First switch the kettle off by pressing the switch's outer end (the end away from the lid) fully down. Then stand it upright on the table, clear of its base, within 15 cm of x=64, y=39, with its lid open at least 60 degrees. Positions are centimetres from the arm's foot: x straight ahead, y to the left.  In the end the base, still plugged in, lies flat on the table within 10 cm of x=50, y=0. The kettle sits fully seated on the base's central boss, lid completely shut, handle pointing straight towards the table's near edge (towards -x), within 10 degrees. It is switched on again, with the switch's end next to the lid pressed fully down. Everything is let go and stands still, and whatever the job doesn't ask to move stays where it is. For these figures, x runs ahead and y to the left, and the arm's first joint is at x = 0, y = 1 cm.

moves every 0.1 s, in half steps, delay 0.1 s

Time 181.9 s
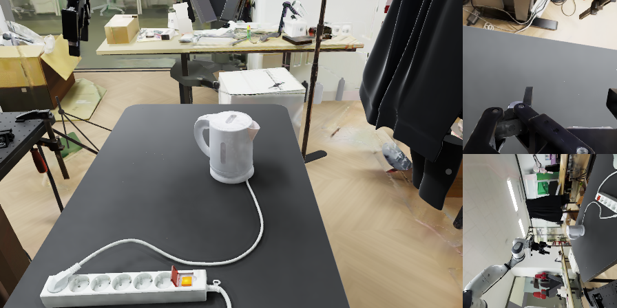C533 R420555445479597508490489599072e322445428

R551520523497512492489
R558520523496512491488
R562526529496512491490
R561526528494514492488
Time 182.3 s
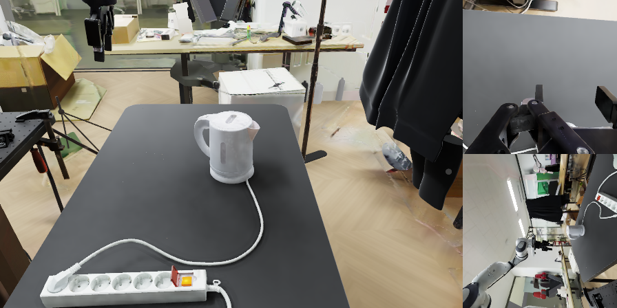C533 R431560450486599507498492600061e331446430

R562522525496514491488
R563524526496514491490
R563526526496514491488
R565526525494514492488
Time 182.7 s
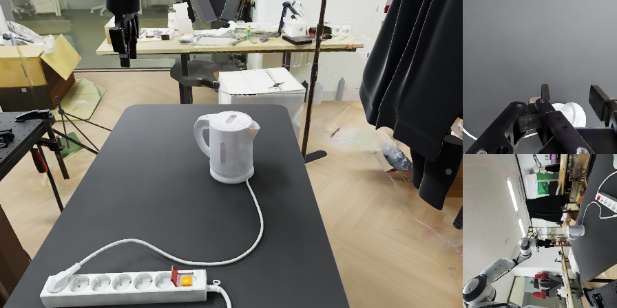C533 R444565456493600506509495599047e341449432

R561524528494512492491
R563524526494512492488
R563524526496514491488
R562524525496514491490
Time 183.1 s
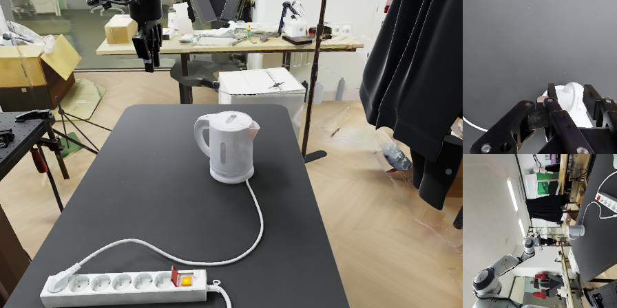C533 R457571462500600503518497598026e351453435

R562524525494514492488
R563524524493514490489
R565522525496512491491
R536512513498508494500
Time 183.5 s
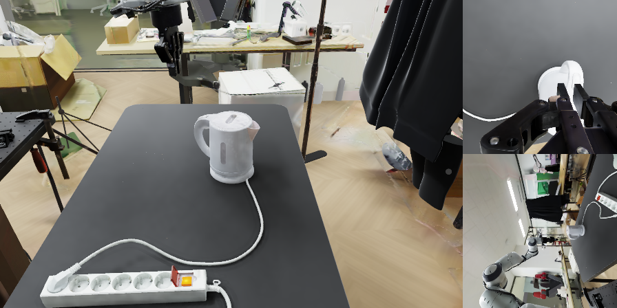C533 R469576467506600499528499596014e360459438

R531508510497508495486
R531508512497508495486
R536514516497506495488
R531514510498506497500
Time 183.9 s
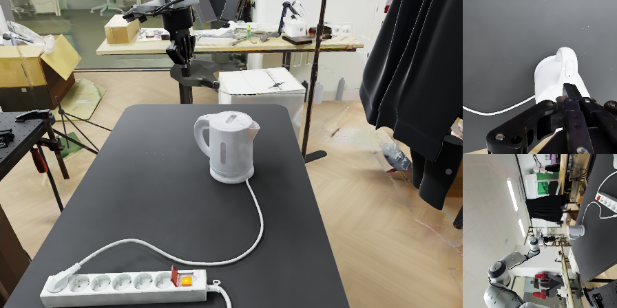C533 R475579470509600497532499595000e364462441

R523504505497506495500
R515502507
R511504505
R516504501499502498500
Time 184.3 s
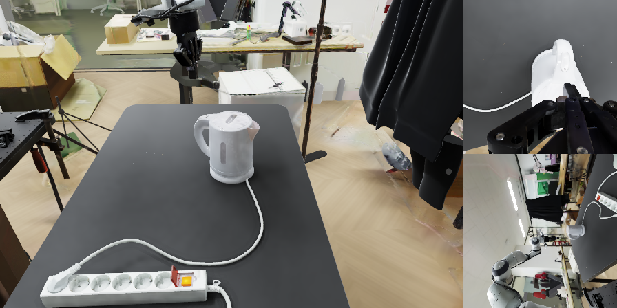C533 R478580471511599496535500594000e367465442

R517504503499504498500
R515504507
R513504505499502498500
R511500502
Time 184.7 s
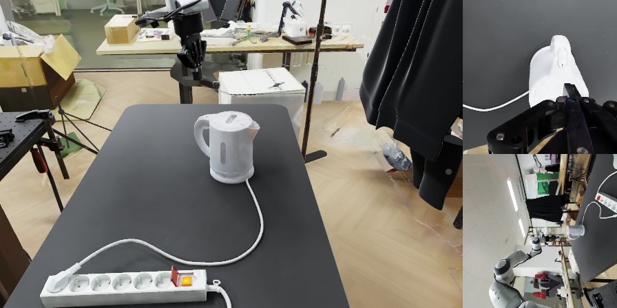C533 R481581472512599495536500593000e369467443

R506500501
hold
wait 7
R498520501498502497500
R495538503498502494500
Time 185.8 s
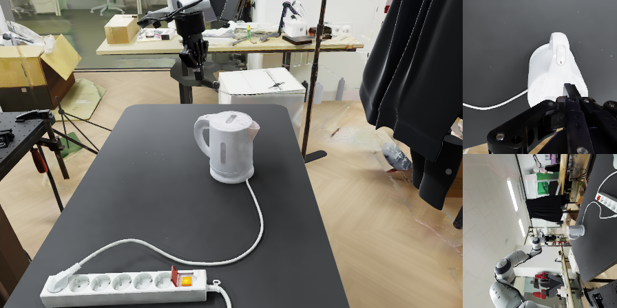C533 R482582472512599494537501593000e370468444

R493562507497500490500
R493568507497500490500
R493566507496500491500
R491564509497500492500
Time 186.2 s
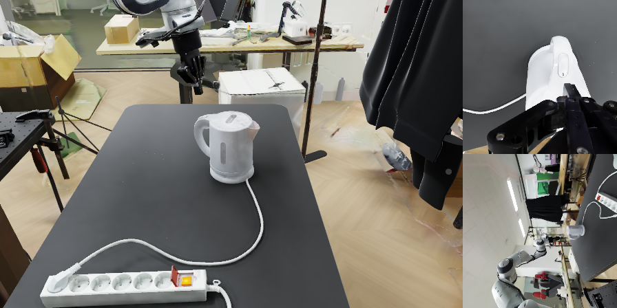C533 R480596474518598492537501593000e372471447

R492564506496500491500
R495552503499500491500
R498540504
R500530500
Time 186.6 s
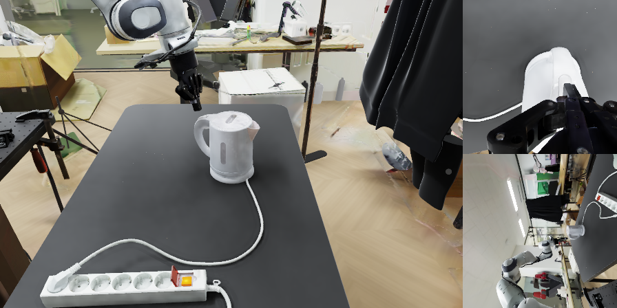C533 R479607475523597491537500593000e375476451

R499524498
R500520503
R498510501
R498508501
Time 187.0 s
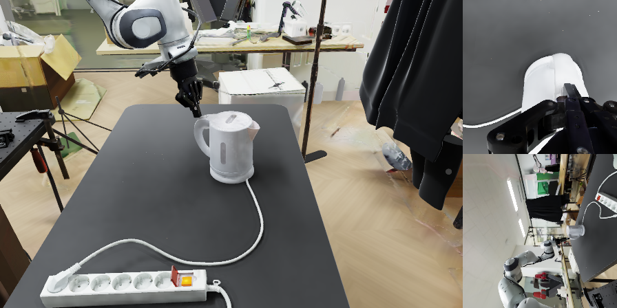C533 R479611475523597491537500593000e376478452

R498510501
R497514500
R499516498
R500514497
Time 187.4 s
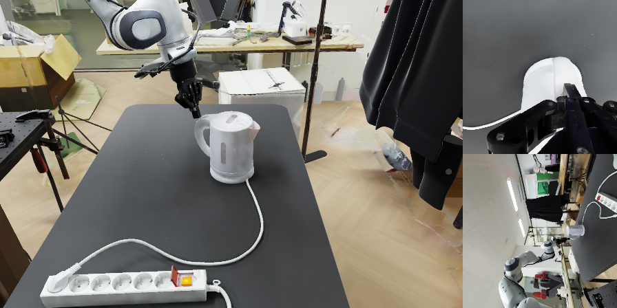C533 R478612476523597491537500593000e376478452

R499510498
R500506500
R498492501
R496480501
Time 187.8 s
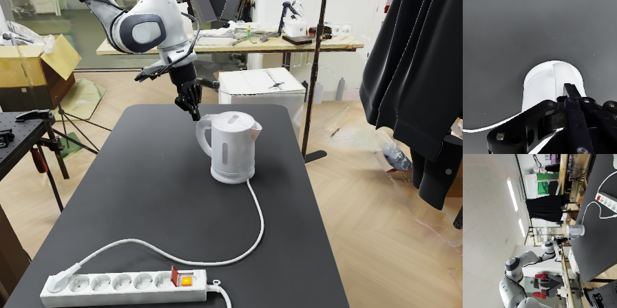C533 R478614476523597491537500593000e376479453

R496474501498500497525
R494476499498500497525
R496484501499500496540
R499484498499500496540
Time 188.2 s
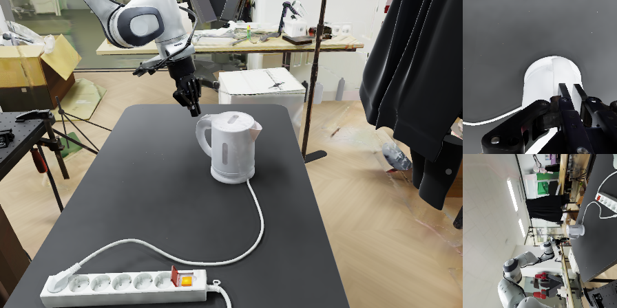C533 R478609476525596490537500593021e374476453

R498488497498500497531
R496494501499502498522
R494500499500502500512
R498500497
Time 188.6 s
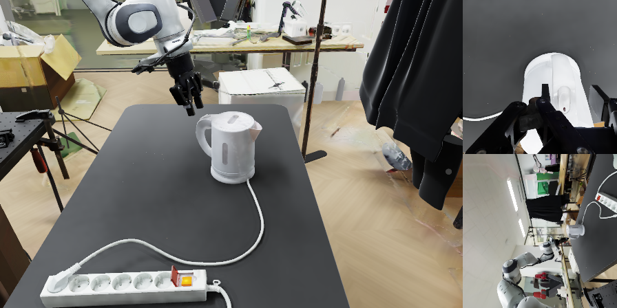C533 R478608476527596488538501592052e373475454

hold
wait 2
R511514495500500497500
R523528491498500494500
R538548485496500491500
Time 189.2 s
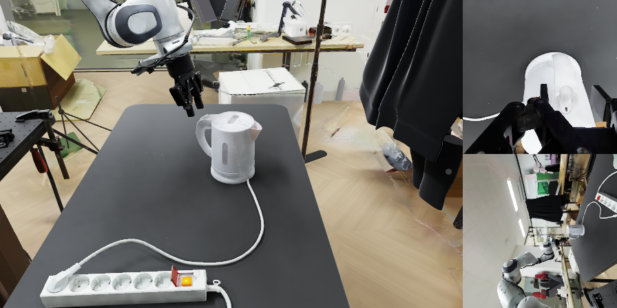C533 R479610475528595488538500593051e375478455

R546556485495500489500
R531534492497500492500
R524524493
R523518494498502497500
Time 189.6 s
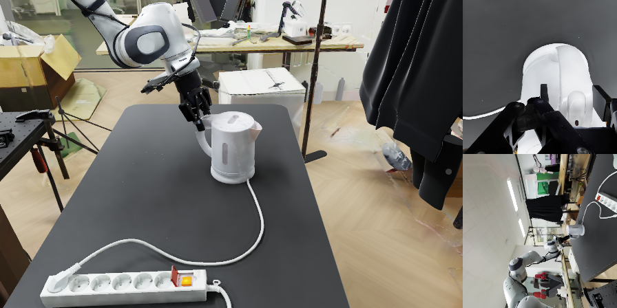C533 R485618473533593487538500593051e379486458

R523524491
R519522496
R509506499500500500460
R506500498500500500460
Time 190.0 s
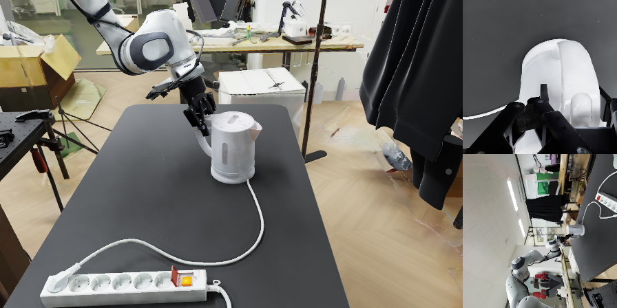C533 R489622471534593485538501592049e381489458

R500502500500500500460
R501502502500500500461
R502500499500500500470
R502500499500500500479
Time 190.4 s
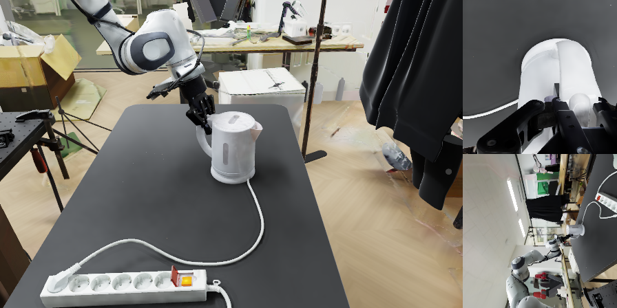C533 R489622471534593485538501593021e381489458

R502500499500500500479
R502500499500500500479
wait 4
R500484500
R500466500
R489446513
R479440525
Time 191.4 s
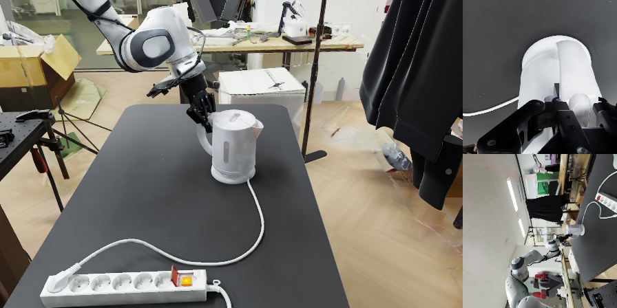C533 R489617471534593485538501592021e379487458

R460468543500496500490
R453494551500494500490
R452506554
R457500553500496497490
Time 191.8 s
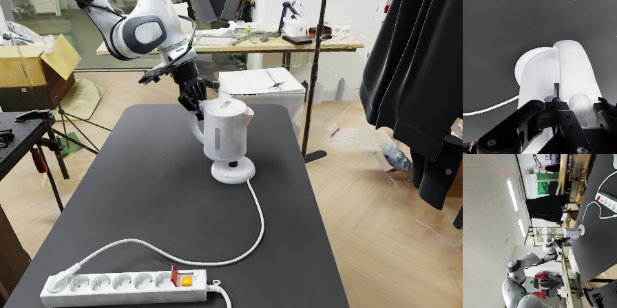C533 R480615482533593487535501594021e374482461

R455494551500494497490
R451498552
R471498528
R475494530499496498490
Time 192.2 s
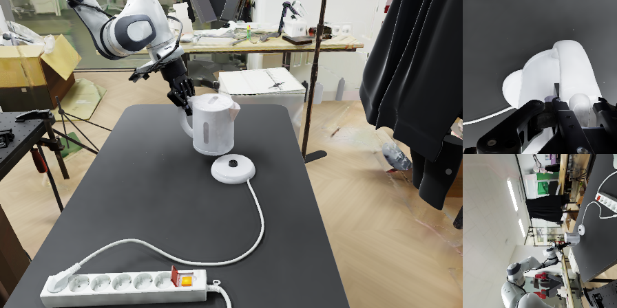C533 R471616492534593488532500595021e370480467

R468496538
R450500557500494497490
R468498538
R474496529499498498490
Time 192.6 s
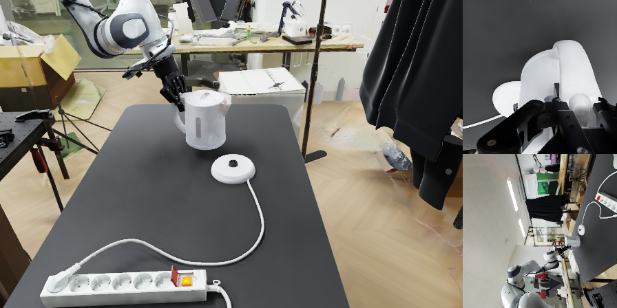C533 R464617501535593489529500596021e366480471

R470496534500496500490
R451500559
R465498537
R476504522499498498490
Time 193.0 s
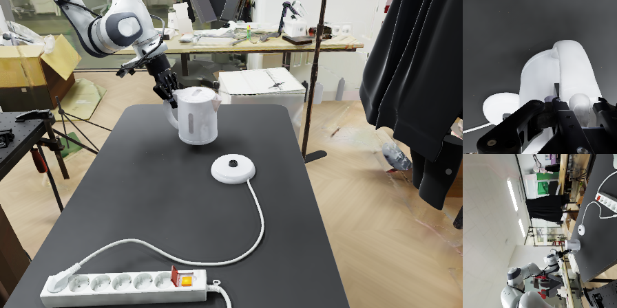C533 R456618510535593490527500596021e362480475

R477508523
R467514540500496497490
R478508528
R497510507
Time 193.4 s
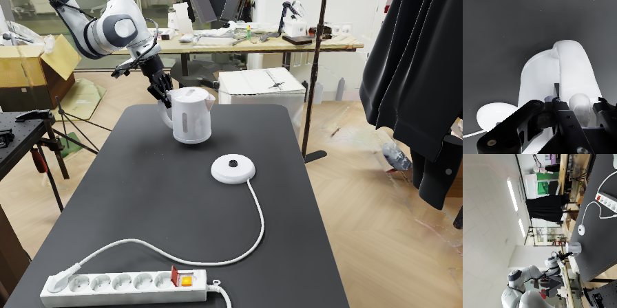C533 R451621515536593490525500597021e360481479

R502516499500498500490
R497520507
R497514510
R500502507
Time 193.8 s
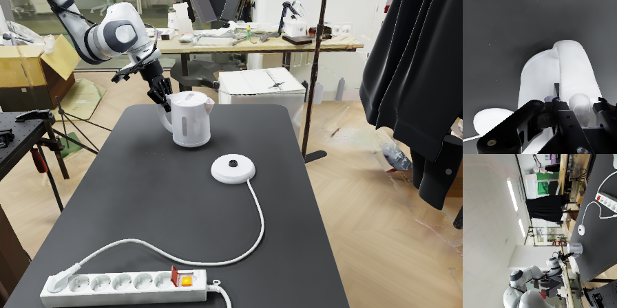C533 R451625515536593490524501597021e360484480

R501504504
R500508503
R500512503
R500510503
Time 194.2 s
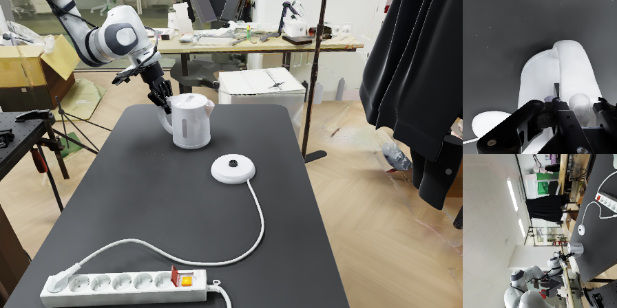C533 R451628515536593490524501597021e361485481

R501504504
hold
hold
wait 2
R498500501500500500525
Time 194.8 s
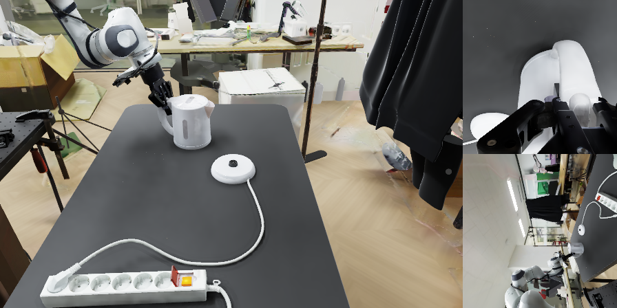C533 R452628516536593490524501597021e361486482

R497498500500500500525
R497498500500500500525
R499496498500500500517
R496478498500500500515
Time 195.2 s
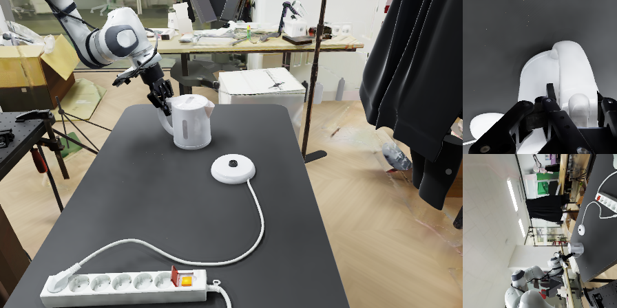C533 R451628516536593491524501597046e360485481

R493460500500500500507
R483428500500500500522
R477412499498500501515
R487426495494488502526
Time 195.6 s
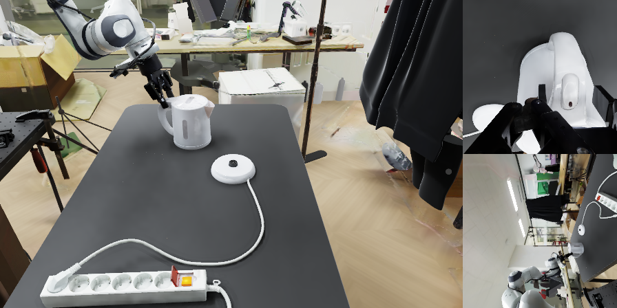C533 R449616517537593491524500597065e358479478

R503452490490478503516
R519484489487472502513
R523494491485470503506
R525496494485470503500
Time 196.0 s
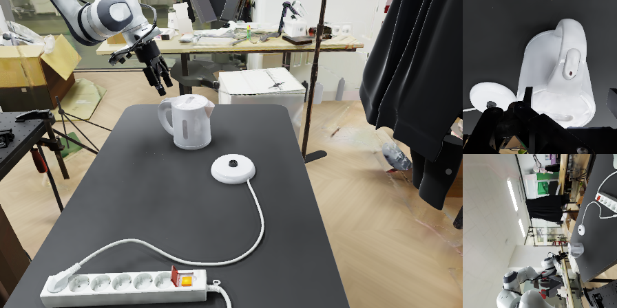C533 R452609515537592490504509599081e356474474

R527498493487468502500
R527498493487468502500
R524496493487468502500
R525494494484470502500
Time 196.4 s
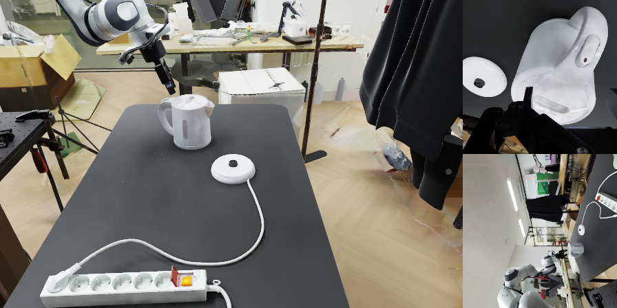C533 R457609514538592490479519596081e360475472

R526496491484470502500
R527496493485468503500
R526496491487468502500
R527494490487470502506
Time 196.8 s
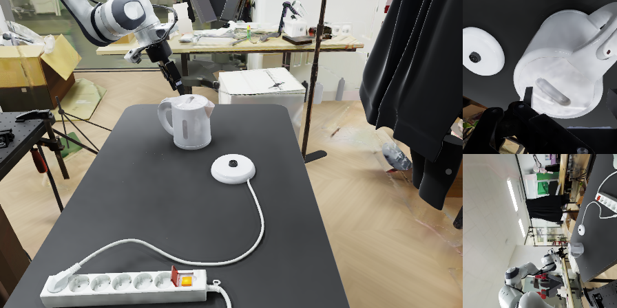C533 R463608513540591489457529586081e363477470

R524496495485470503506
R525496494485470503505
R529496492484468502500
R526496491486468500500
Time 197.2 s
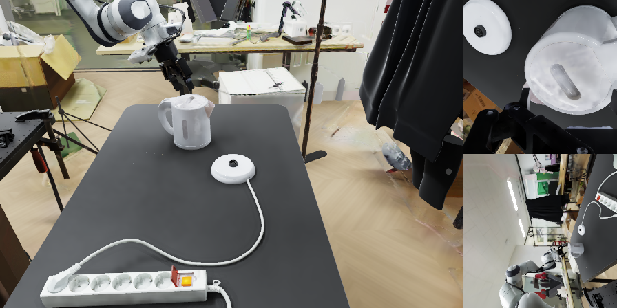C533 R468608511541590488438537569087e367478468

R527496493487470502500
R527494493487470502500
R527496493485468503500
R525496494484468502500
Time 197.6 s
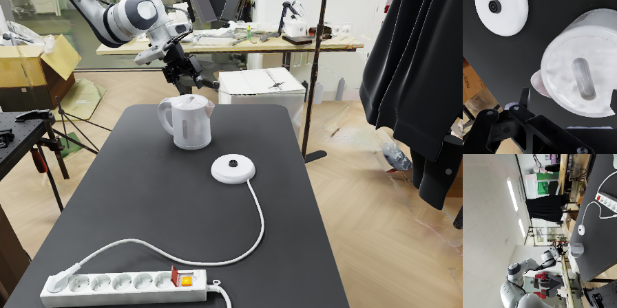C533 R474607510542590489423542548087e370480466

R527496493484470502500
R526494491487472502500
R524494493488472504500
R518506494492482499500
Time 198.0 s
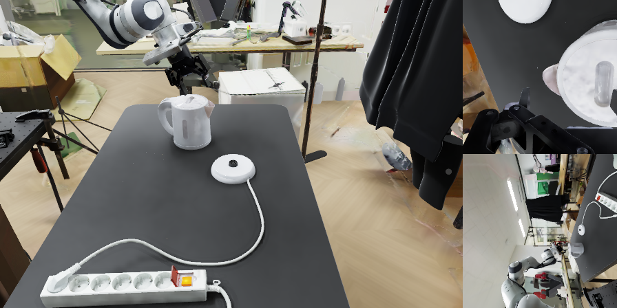C533 R479607509543589489414545526087e373482464

R512516496494492495500
R506518501497496495500
R508510497
R509504496499500496500
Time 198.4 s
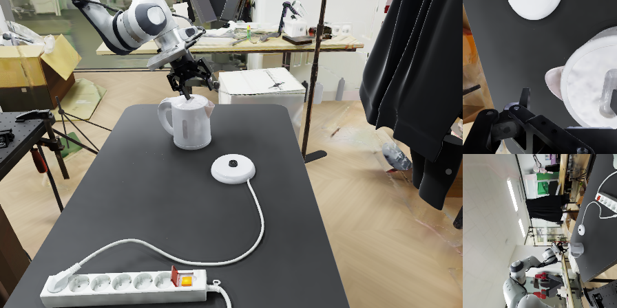C533 R480610509546588489414547521087e374485465

R505510497
R504508499
R503508498499500498500
R503512498
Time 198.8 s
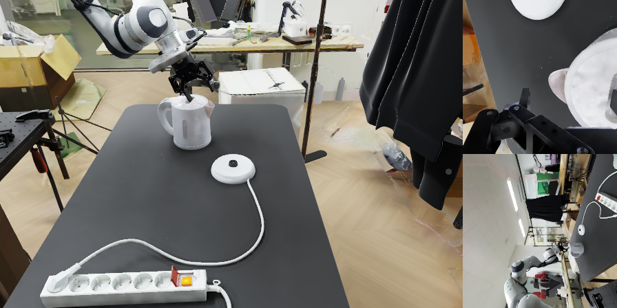C533 R482612508547587489415549521087e375486465

R500514497
R499506498
R497506500
R497506500
R497506500
R497506500
R497506500
R497506500
R497506500
R497506500
R497506500
R497506500
R497506500
R497506500
R497506500498500494500
R497504500496500488500
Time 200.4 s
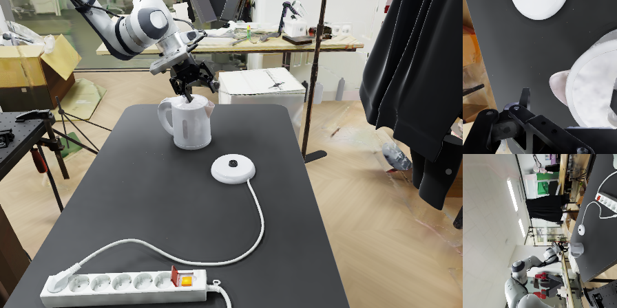C533 R482612508549587488416550520087e374487467

R496500498497500485500
R493500497497502485500
R493498497498502487500
R493498497495502486500
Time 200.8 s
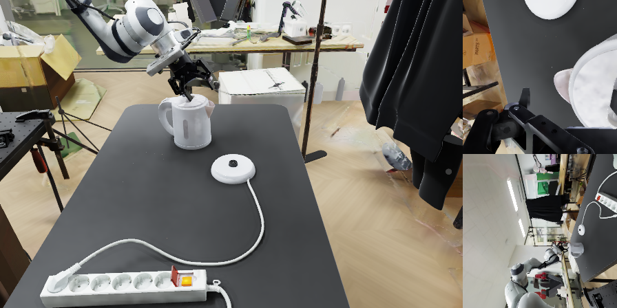C533 R482610508558580486422560519087e370486473

R494498499496500488500
R494498499497500485500
R493498497497500485500
R493498497497500485500
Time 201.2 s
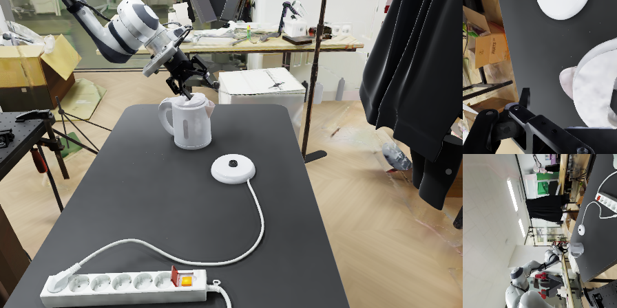C533 R481607509566573484429568517087e364487479

R493498497496500488500
R493498497496500488500
R492498499497502485500
R490498497497502485500
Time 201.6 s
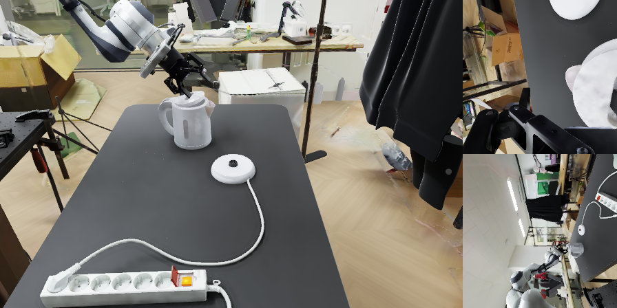C533 R481605509573566482436575515087e358488485

R490498497497502485500
R492500499498500487500
R492500499496500488500
R493500497497500490500
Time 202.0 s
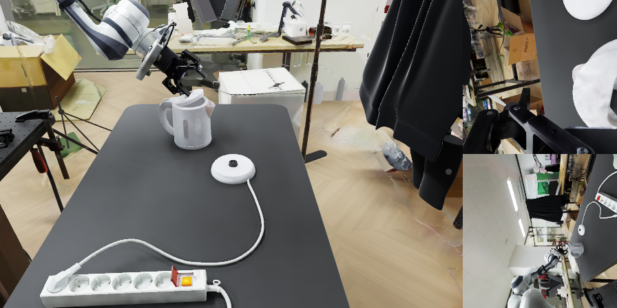C533 R479602509579558481444582513087e352490490

R486498498500502500500
R480494499504502509500
R478492501504502519500
R485492496505500524500
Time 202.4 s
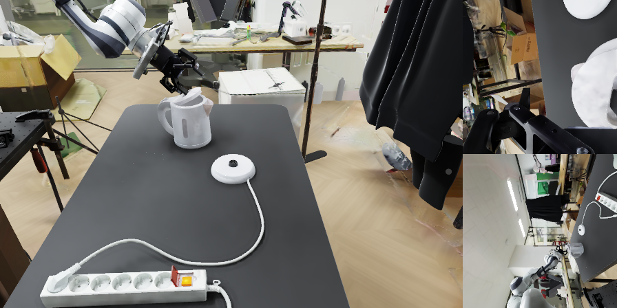C533 R476601510577561482440579514087e352487489

R494496495504500519500
R497498495503500515500
R493500500502502506500
R494498499
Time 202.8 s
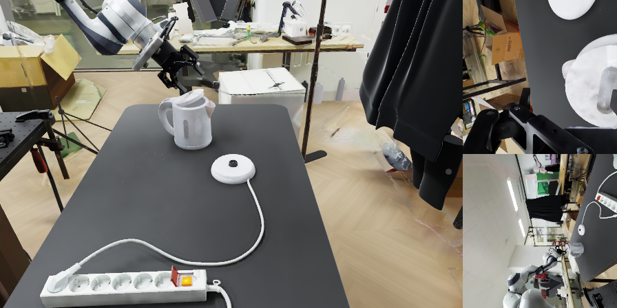C533 R476601510570570483432572516087e356482483

R498498497
R499496496
R501496494
hold
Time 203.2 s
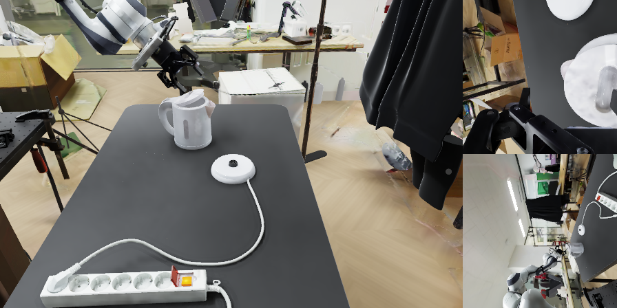C533 R475601510570569483433572517087e356482482

hold
hold
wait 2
R497502500500500507500
R497504500502500513500
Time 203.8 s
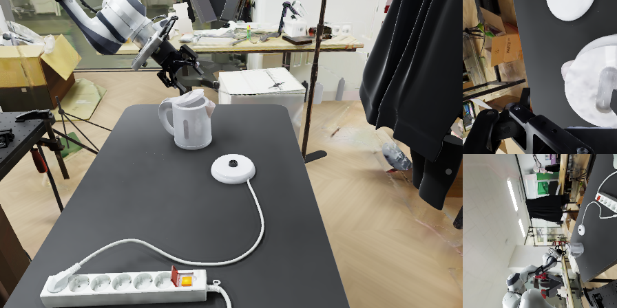C533 R475601510569570483432571516087e357481480

R499506498506500525500
R498510501508500531500
R497512502508500536500
R495512506508500536500
